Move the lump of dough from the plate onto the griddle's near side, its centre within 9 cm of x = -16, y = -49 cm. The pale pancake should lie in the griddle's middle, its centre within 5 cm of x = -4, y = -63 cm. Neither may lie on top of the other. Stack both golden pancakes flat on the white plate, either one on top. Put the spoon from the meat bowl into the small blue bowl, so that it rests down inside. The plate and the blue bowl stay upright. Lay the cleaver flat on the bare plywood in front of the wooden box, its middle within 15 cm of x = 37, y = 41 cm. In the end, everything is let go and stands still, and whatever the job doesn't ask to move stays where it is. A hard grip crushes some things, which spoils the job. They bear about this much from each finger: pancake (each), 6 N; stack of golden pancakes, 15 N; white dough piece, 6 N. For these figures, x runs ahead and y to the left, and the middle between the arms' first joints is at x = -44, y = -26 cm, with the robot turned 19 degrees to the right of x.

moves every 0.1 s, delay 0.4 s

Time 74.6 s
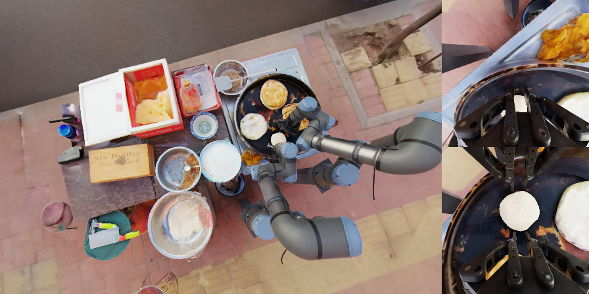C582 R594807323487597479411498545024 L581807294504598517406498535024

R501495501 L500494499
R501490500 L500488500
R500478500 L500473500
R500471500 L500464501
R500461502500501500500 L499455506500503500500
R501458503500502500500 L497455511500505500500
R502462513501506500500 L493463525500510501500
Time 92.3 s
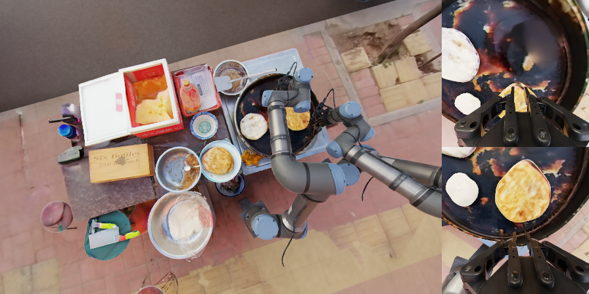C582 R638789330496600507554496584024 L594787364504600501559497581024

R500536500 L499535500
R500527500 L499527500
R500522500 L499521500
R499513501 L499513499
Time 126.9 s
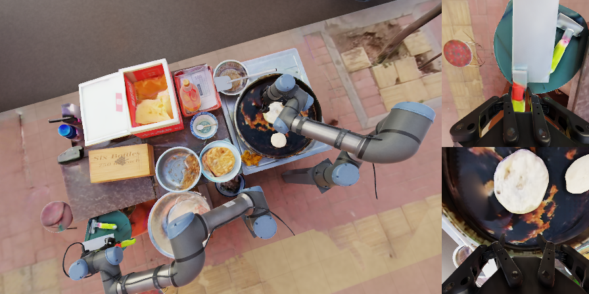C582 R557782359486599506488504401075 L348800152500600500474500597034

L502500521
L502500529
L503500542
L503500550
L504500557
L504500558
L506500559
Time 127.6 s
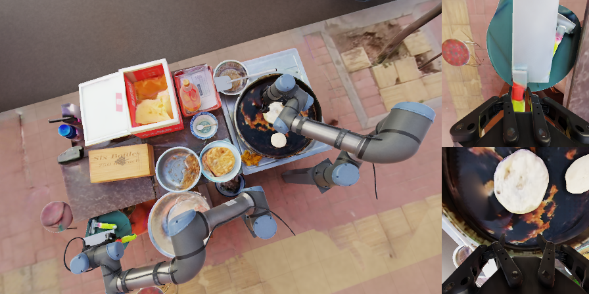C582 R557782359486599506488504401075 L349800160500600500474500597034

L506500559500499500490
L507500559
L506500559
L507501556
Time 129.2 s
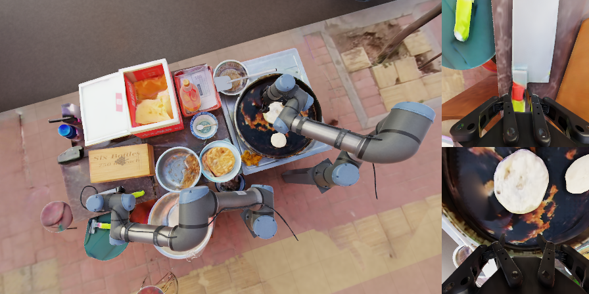C582 R557782359486599506488504401075 L354807219499600500474500596034

L501504500500500499514
L501504500
L500503500
hold
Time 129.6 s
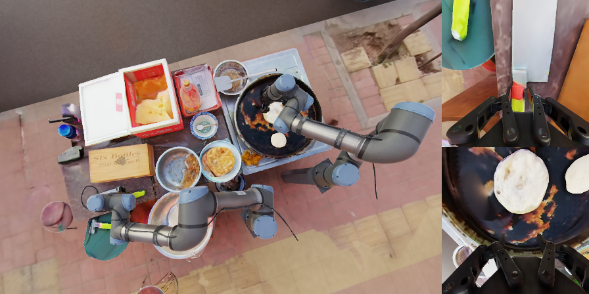C582 R557782359486599506488504401075 L353808219500600500474500596047

hold
hold
hold
hold
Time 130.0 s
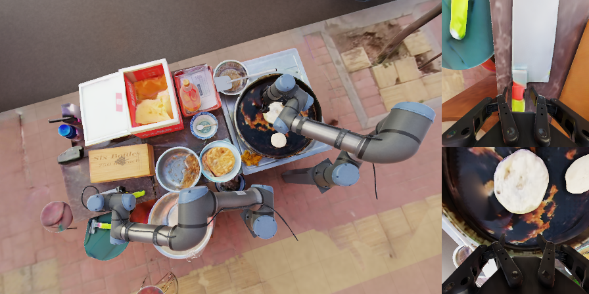C582 R557782359486599506488504401075 L354808219500600500474500596055

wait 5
L500494500
L500488500
L500473500
L499460500
L499446500
L500440500
L500442500
L500448500
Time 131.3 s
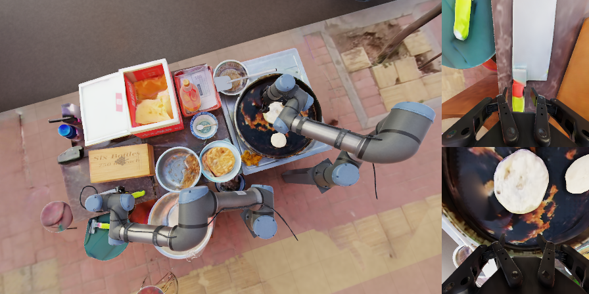C582 R557782359486599506488504401075 L354804219501600500474501596055

L499463500
L499472500
L500486500
L500492500
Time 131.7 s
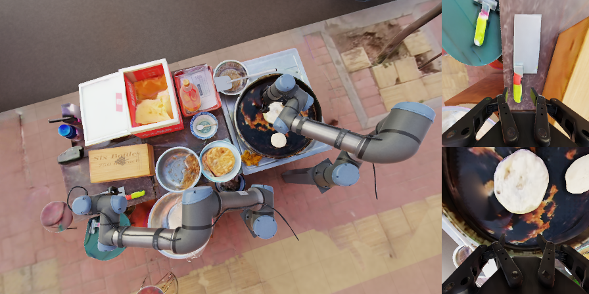C582 R557782359486599506488504401075 L354785219501600500474501596055

L500496500
L500497500
L500497500
L500498500
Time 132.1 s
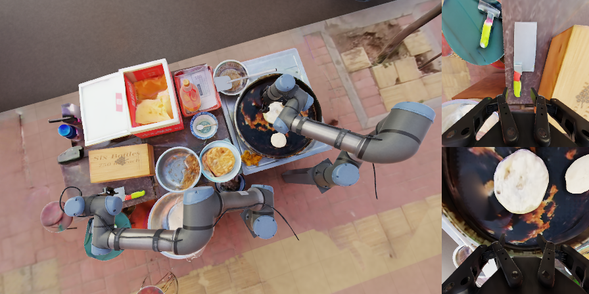C582 R557782359486599506488504401075 L354777219501600500474501596055

hold
hold
hold
hold
hold
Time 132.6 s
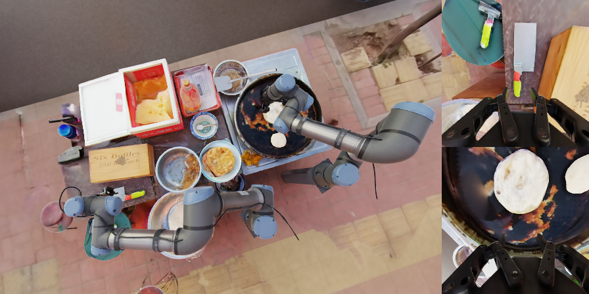C582 R557782359486599506488504401075 L354776219501600500474500596055

hold
hold
hold
hold
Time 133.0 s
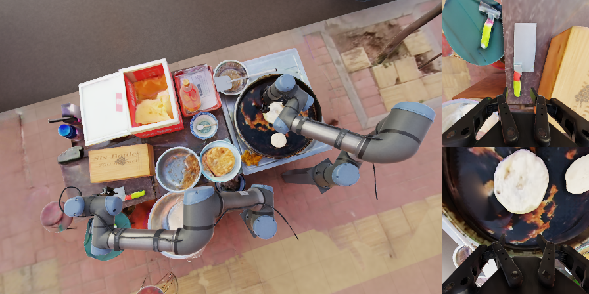C582 R557782359486599506488504401075 L354776219501600500474500596055

hold
hold
hold
hold
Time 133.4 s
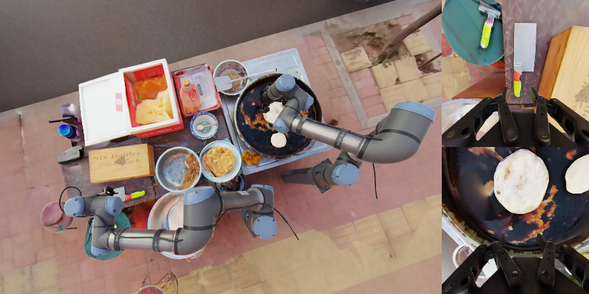C582 R557782359486599506488504401075 L354776219501600500474501596055

done
